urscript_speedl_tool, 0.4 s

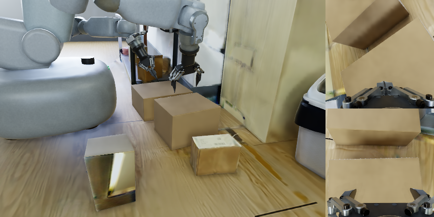R 95 301 868, 1 94 34, 92 -14 37, 97. L -27 332 1102, 52 81 -28, -84 55 2, 0. Camera 507, 0 41 91, 100 -1 0

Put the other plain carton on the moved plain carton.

speedl(in_tool([-0.107, -0.001, -0.028, 0.01, 0.00, 0.01]), a=5) # right
rq_move(0) # right
speedl(in_tool([0.087, -0.055, 0.053, 0.02, 0.14, 0.12]), a=5) # left
rq_move(255) # left
